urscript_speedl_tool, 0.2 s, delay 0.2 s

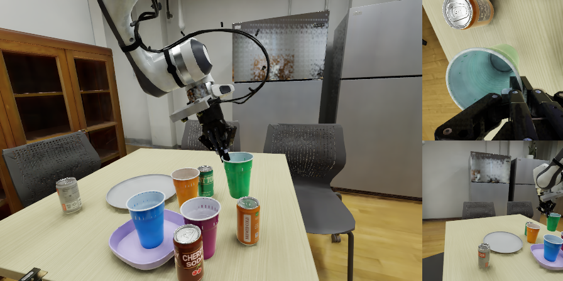R 33 208 578, 30 94 -17, -77 34 53, 6. Camera 384, -1 26 97, 100 4 0

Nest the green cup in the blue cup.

speedl(in_tool([0.191, 0.071, -0.161, -0.04, 0.01, 0.02]), a=5)
rq_move(237)
